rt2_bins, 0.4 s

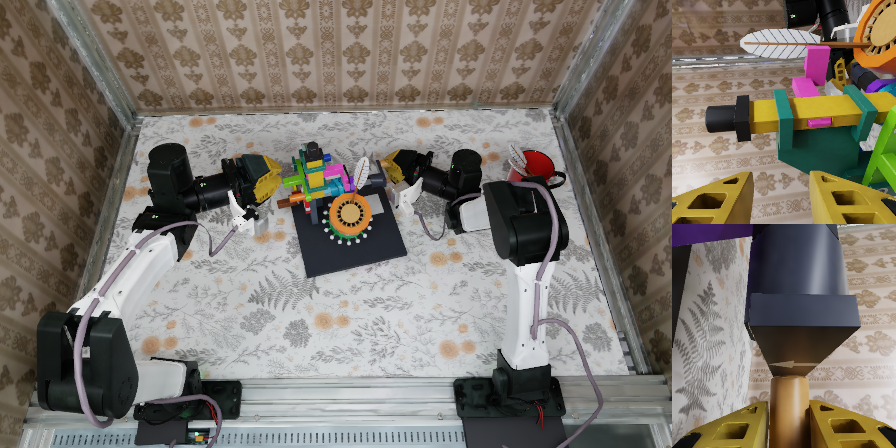R 490 -103 107, 53 84 -9, 12 3 99, 18. L 339 124 278, 41 -90 -15, -6 14 -99, 26. Camera -161 0 965, 50 2 -87, 0 -100 -2

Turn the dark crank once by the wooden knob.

0 126 129 119 128 149 135 214 128 128 128 128 128 128 183
